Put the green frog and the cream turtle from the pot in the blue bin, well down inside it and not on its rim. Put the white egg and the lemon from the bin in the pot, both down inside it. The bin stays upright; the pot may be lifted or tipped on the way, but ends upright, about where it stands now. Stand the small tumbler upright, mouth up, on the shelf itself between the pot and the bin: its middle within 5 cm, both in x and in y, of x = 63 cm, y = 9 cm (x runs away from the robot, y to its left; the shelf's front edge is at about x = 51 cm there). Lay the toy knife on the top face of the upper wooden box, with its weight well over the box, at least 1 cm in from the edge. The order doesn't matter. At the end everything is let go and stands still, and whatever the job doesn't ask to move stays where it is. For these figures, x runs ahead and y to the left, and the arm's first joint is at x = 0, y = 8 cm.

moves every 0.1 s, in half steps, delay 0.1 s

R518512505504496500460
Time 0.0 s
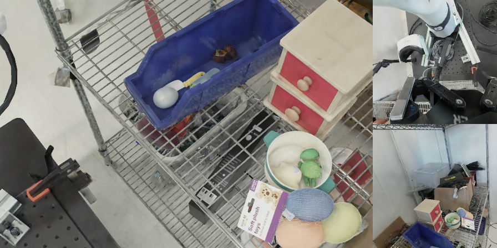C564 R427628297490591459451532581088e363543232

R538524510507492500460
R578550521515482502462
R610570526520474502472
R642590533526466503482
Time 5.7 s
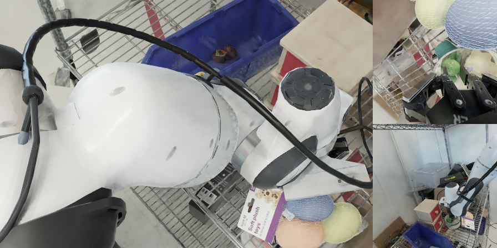C564 R558717331524597507404525491033e461586280

R506512501
R506506501
R503502502
R503502502
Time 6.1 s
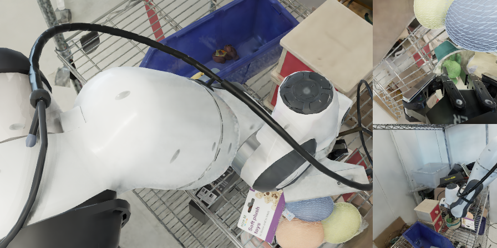C564 R558719331525597507404526490033e461588281

hold
hold
hold
hold
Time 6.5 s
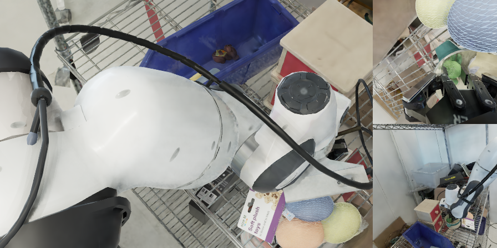C564 R559719332526596507404527489033e461588281

hold
hold
hold
R498498499500502500476
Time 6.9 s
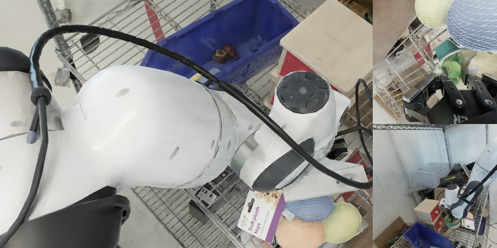C564 R559719332526596506404527490033e461588281

R498498499500502500476
R498498499500500500479
R498498499500500500481
R498498499500500500481
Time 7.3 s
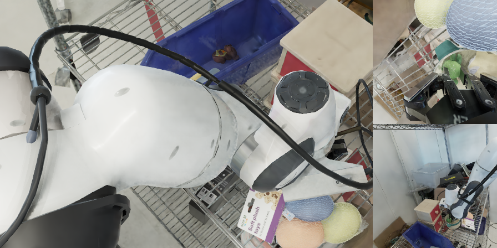C564 R559719332527596506404527491028e461588281

R498500499500500500481
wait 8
R496480500
R494462499
R491428500
R485398498
R470366504499496502490
R452346507497494505490
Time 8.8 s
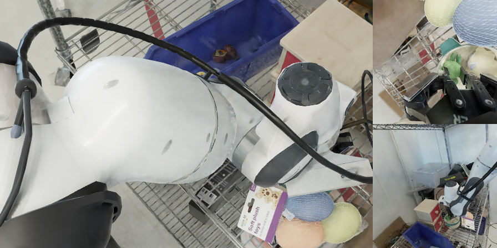C564 R560711333529595507405530491028e459583281

R411354534496482507490
R378368557493470508490
R351394579493460508490
R338412590491454508490
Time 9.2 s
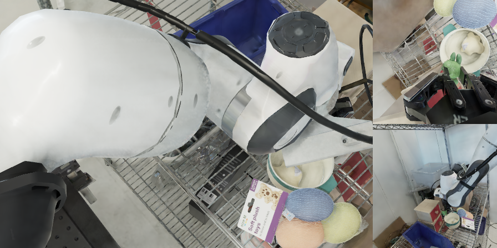C564 R552691340529595509406530484028e451570279

R344428600491454508490
R354438606490456506490
R373454617491458504490
R389466626491460504490
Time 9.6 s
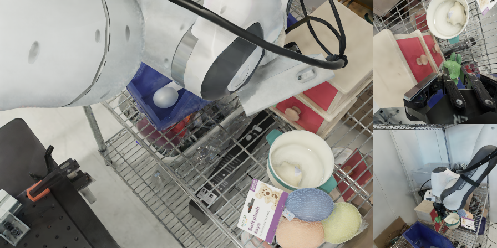C564 R531680359525596513411528465028e441561280

R405480634493464505490
R420490643494466503490
R442496637494470503490
R456504629495474501490
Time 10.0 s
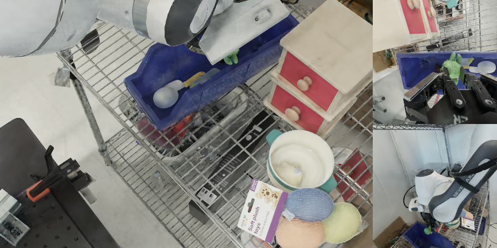C564 R514677379522597514417526450028e437560286

R476508599496480502490
R491508573496486502490
R504504541496490502490
R510500522496494502490
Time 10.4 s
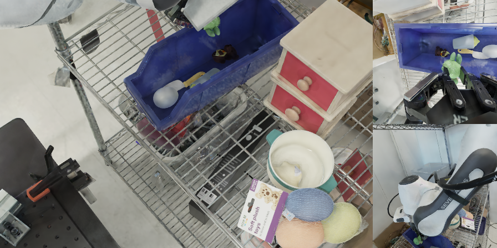C564 R507678393521597515422526443028e437565292

R511498513496494502490
R509498508496494502490
R507498508496494502490
R505498507498494503490
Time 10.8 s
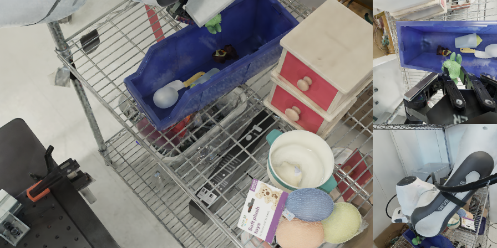C564 R508678394521597515422526443028e437566293

R503498506498496503490
R502500504
hold
hold
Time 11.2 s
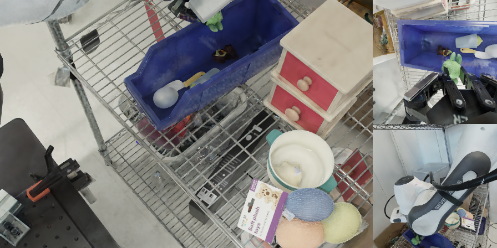C564 R509677395520597514423524441028e438567293

hold
hold
R496498500
R496498500
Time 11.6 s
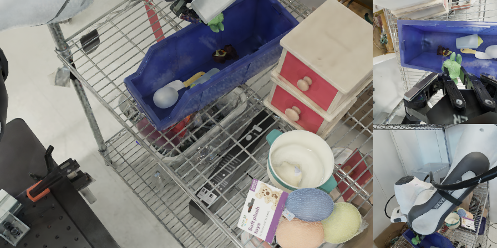C564 R509678395519597514423524441028e439568293

hold
hold
hold
hold
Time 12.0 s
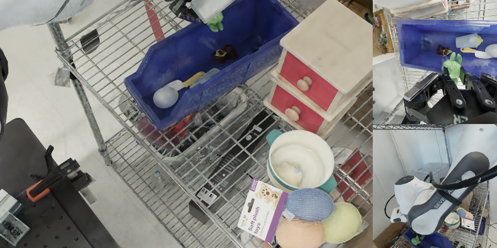C564 R509678396519597514423524441028e439568293

R515512502501500494490
R532524504500500488490
R555542508500502479490
R575558518501502473490
R576562525502504471490
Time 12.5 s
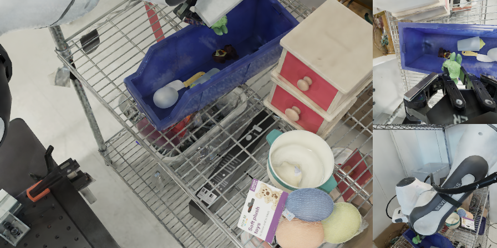C564 R512680395522597514424526440028e439570294

R574568531503506474490
R575570534503506474490
R568562534504506477490
R563570534505504480490
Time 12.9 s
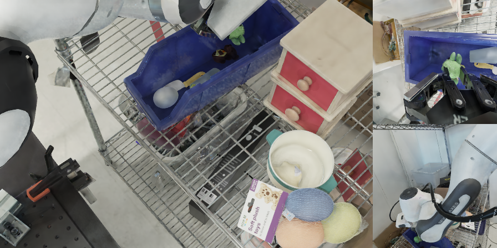C564 R521690396531594513426533441028e442577299

R558578535504504484490
R548568532505502487490
R547568531504502489490
R542562531503502490490
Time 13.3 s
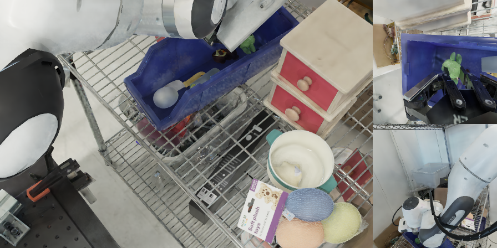C564 R528700397535593513427536442028e444587304

R540554530503502490490
R532542528503502490490
R530536524503500490490
R527530522502500492490
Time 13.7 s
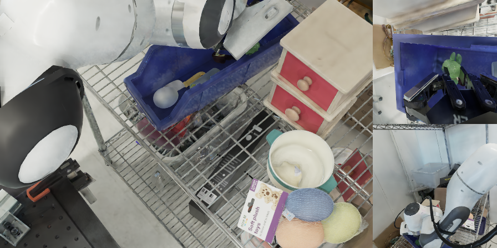C564 R531708399536592513427536443028e446596306

R523526520502500492490
R522524517502500492490
R517518514501500494490
R518518513501500494490
